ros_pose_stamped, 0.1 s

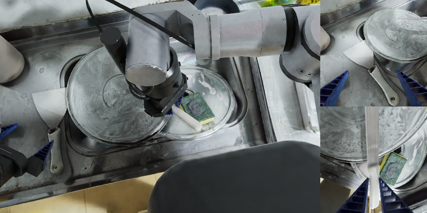R 312 -37 192, -11 -12 -99, 63 -78 3, 23. L 309 319 224, 63 -44 -64, -57 -82 1, 102. Camera 140 35 844, 27 -6 -96, -20 -98 0
right_pose: {position: {x: 0.3123, y: -0.0370, z: 0.1917}, orientation: {x: 0.941, y: 0.329, z: -0.072, w: 0.039}}
right_gripper: {position: 0.0233}
left_pose: {position: {x: 0.3091, y: 0.3186, z: 0.2236}, orientation: {x: 0.864, y: -0.271, z: 0.404, w: 0.129}}
left_gripper: {position: 0.1023}

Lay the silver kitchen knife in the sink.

right_pose: {position: {x: 0.3026, y: -0.0918, z: 0.1937}, orientation: {x: 0.963, y: 0.249, z: -0.084, w: 0.052}}
right_gripper: {position: 0.0000}
left_pose: {position: {x: 0.3090, y: 0.3187, z: 0.2236}, orientation: {x: 0.864, y: -0.271, z: 0.404, w: 0.129}}
left_gripper: {position: 0.1033}
